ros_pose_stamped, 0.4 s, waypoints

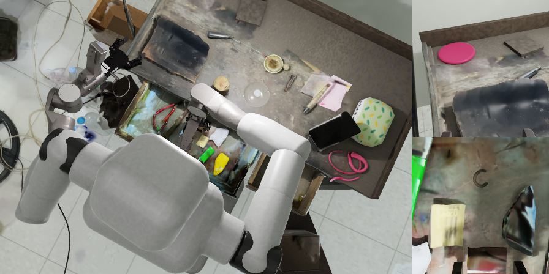R 273 58 -62, -13 -1 -99, -2 100 0, 51. L 363 338 163, 92 -25 -29, -27 -96 -2, 70. Camera 67 -79 1259, 14 7 -99, 47 -88 0
right_pose: {position: {x: 0.2732, y: 0.0580, z: -0.0622}, orientation: {x: 0.012, y: -0.998, z: 0.003, w: 0.064}}
right_gripper: {position: 0.0505}
left_pose: {position: {x: 0.3629, y: 0.3381, z: 0.1627}, orientation: {x: 0.794, y: -0.114, z: 0.593, w: 0.074}}
left_gripper: {position: 0.0702}

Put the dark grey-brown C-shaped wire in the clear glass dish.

right_pose: {position: {x: 0.2053, y: 0.0510, z: -0.0562}, orientation: {x: -0.079, y: -0.997, z: 0.001, w: 0.013}}
right_gripper: {position: 0.0300}
